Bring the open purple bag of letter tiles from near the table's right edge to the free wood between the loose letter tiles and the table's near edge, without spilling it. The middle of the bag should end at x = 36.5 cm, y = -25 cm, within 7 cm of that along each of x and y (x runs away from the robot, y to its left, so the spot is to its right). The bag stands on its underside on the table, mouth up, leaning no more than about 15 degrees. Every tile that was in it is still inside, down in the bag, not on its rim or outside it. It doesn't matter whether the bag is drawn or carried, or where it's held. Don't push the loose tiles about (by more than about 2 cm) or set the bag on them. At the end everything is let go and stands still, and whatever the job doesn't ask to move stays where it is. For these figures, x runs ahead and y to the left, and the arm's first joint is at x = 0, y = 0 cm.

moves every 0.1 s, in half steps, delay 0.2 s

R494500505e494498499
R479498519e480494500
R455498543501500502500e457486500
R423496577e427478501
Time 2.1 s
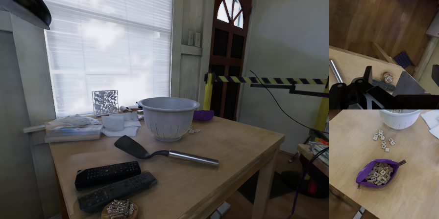C514 R548470305488597478455475414088e675402322

R391496617505502504500e394472506
R366502657505502504500e361470517
R349514693507502502500e335472532
R342528731508502501500e314482551
R378524676507500499500e353490546
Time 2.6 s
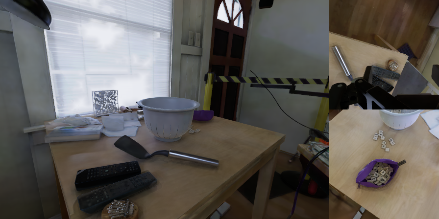C514 R536471321485597479454475415088e665399322

R383538702509500498500e347502560
R391552739513500500500e343516578
R416538692511500501500e381516565
R427560739512500499500e368532584
R443582782515500496500e362550607
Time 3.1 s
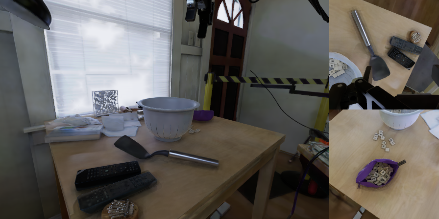C514 R516478360484597484451478415088e640398331

R456564724513500497500e393544588
R475588765512500496500e390562613
R500612794515500493500e395582632
R500584728512498496500e421568604
R527608757514500495500e425588622
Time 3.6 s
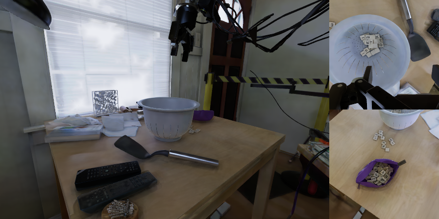C514 R512493405486599491448485416088e621404347

R558628774515498491500e436604633
R546594713514498492500e454584604
R575614728513498490500e463602615
R598626730514496489500e474614616
R573590676511494491500e482590587
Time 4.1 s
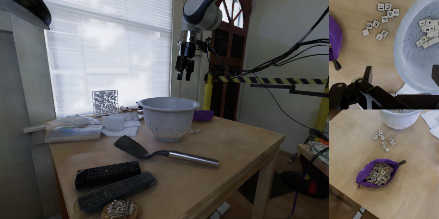C514 R524515449492600498446494416088e610418367

R594604680511494489500e491602593
R605608672511494489500e499606590
R619610671513494487500e507610588
R620606655511494489500e512608581
R600588625508494491500e513594566
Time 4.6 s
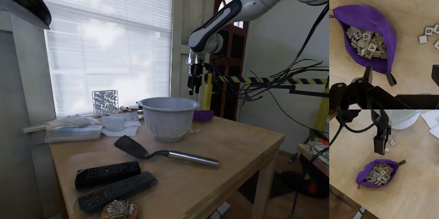C514 R545537481499600503447502415088e609434384

R561556589508494494500e507572545
R524524557506494495500e501546524
R498500537508494497500
R488488524506494498500
R492488519504496499500
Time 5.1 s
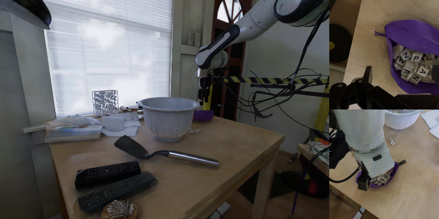C514 R562552497504600505448506415088e611446394

R495490516
R498494514
R499496511
R501498507
hold
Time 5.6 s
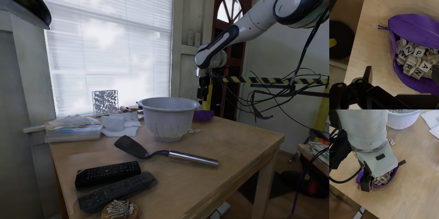C514 R561551499504600507449508414088e611447394

hold
hold
hold
hold
R502520503500500500460
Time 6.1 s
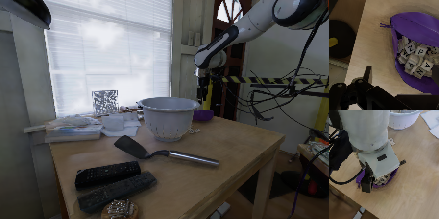C514 R560551500504600507449508414088e611449394

R502540509500502500460
R504558512500502500460
R502570516500502500460
R499566516503502500462
R496558518504502502471
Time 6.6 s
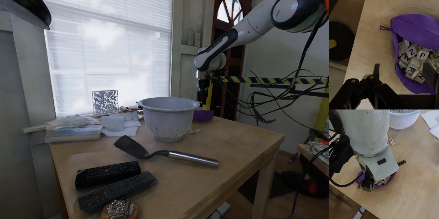C514 R561554500505600506449508414067e611450395

R493540518505502504481
R493528518505502504490
R494514515505502504472
R493506513505502504472
R493502513505502504475
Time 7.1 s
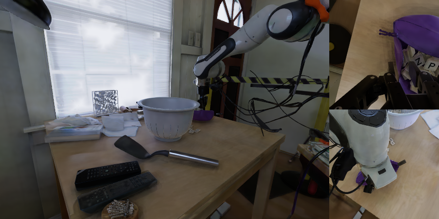C514 R562565500506600505449507414027e610458397

R494500512505502504485
R493502511505502504494
R495502509505502504500
R495502509
R496502505
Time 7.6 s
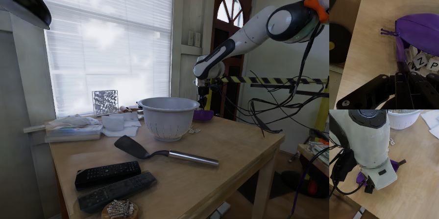C514 R562565501505600505449508414003e610459397

hold
hold
hold
hold
R499486496
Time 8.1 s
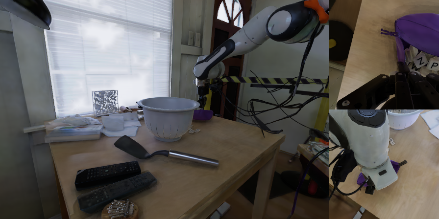C514 R561565503504600507449509414003e610459398

R499472496
R501448494
R501426494
R502430493
R506442488
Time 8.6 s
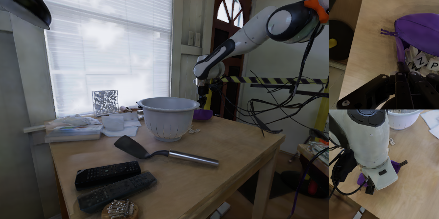C514 R561565503504600508448509415003e610459397

R508462481495500496498
R510476477492500496498
R512482476492500496498
R510482477492500496498
R508480481
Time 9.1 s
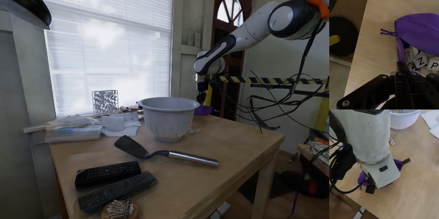C514 R560558505503599510448510415003e610456397

R505482486
R503488490
R501496494
hold
R497506500
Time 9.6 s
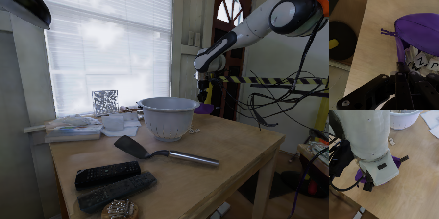C514 R561556502505600507448508415003e611453396

R496504501
R495502504
R496502505
R498502504
R499502506
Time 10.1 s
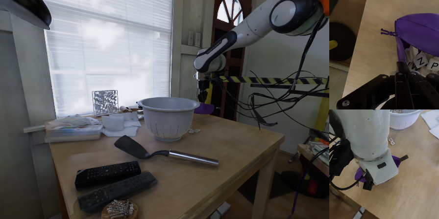C514 R561556501505600506448508415003e611452396

R499502506
R499500506
R505502484501498502498
R512502460501496502498
R520500431501494502498
R526496406500492500498
R532488391500492500498
R536484383500492500498
R540484378502490499498
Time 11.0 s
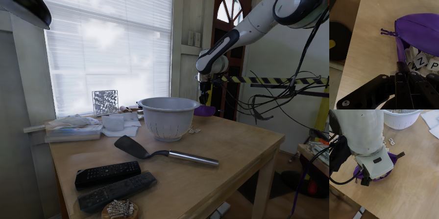C514 R563558495504600507450508414003e611446393

R541484377502490499498
R540486378502490499498
R539486381503490498498
R536486383503490498498
R535486385503490498498
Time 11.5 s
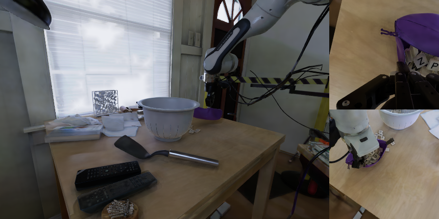C514 R567558477503600506453507412003e614431384

R533484386503490498498
R530484388504490499498
R528484390504490499498
R525484389504492499498
R524484390504492499498
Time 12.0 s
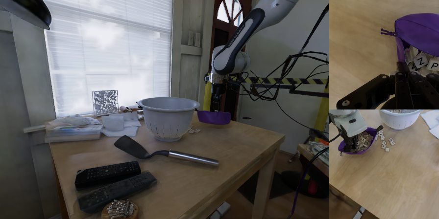C514 R572558458503600506458506409003e617420375

R521484390504494499498
R519486391506494501498
R518486395506494501498
R513486422506496501498
R511496433
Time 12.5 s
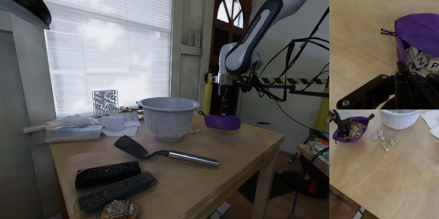C514 R575558440503600505463506407003e620412367

R508504445
R506510452
R503508465
R502510476
R500512487
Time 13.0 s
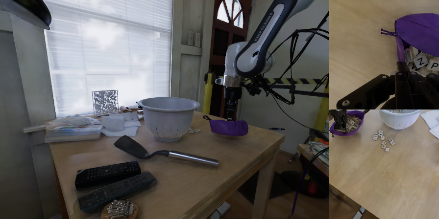C514 R577559428503600506464507407003e622409362

R499514493
R498516494
R495518496
R494520499
R493522501
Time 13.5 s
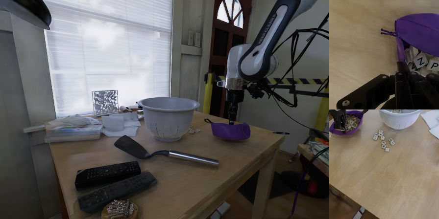C514 R578562425503600506464507407003e622409362

R494522502
R494518502
R494512505
R494508505
R492504506
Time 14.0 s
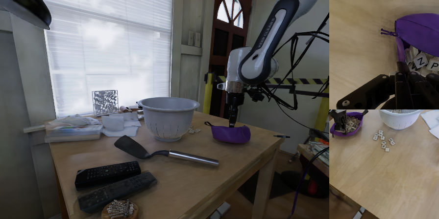C514 R578564424503600506464507407003e620410363

R492504506
R491504505
R492504503
R494504502
R497502502
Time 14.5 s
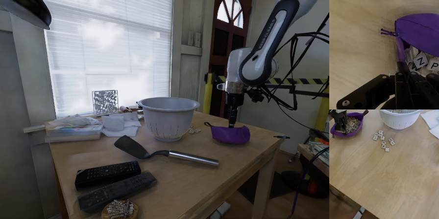C514 R578565425503600507464508407003e620411363

hold
hold
hold
R500500503500500500517
R500500503500500500517
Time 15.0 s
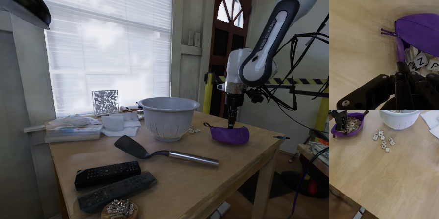C514 R577565425503600508464508407003e619411364

R500500503500500500515
R500502500500500500506
hold
hold
hold
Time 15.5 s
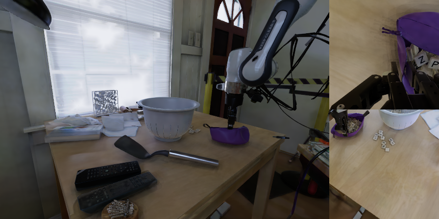C514 R577565425503600508464509407020e620411363

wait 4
R500476497500500500509
R499452496500500500509
R498416491500500500506
R499386486
R501360479496500498540
R504348472496500498540
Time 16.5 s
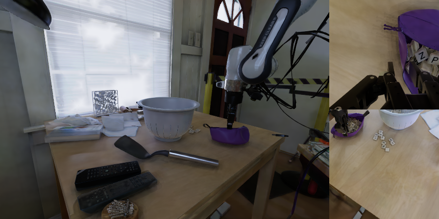C514 R576561426502600509464509407029e621409361

R507384469496500498540
R510426470496498501540
R511466469494498499539
R514492469493498501531
R511500471492498499522
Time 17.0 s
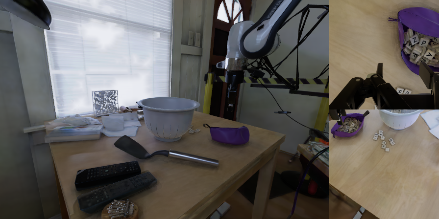C514 R575541427503599511464511407063e631402350

R508498474493498501513
R505494481494498499500
R505492486
R505490494
R503494498
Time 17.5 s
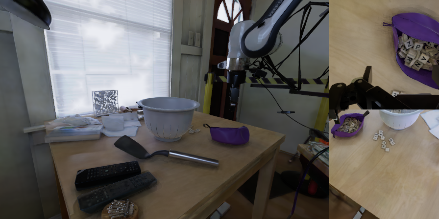C514 R576541423503600508464509407089e632401349

R503498500
hold
R502502503
R501502504
R500502503
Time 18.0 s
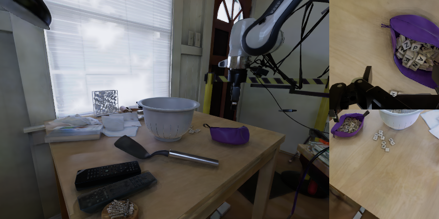C514 R577540422503600508465508407089e633401348

R498502504
R497502502
R497502502
R498502504
R498502504
R498502504
R498502504
R498502504
R498502504
R498502504
R498502504
R498502504
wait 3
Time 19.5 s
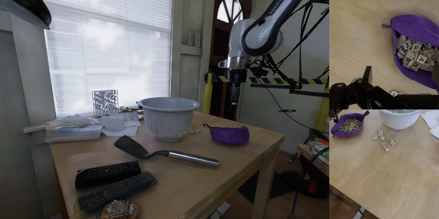C514 R577540423503600508464508407089e633401348

done
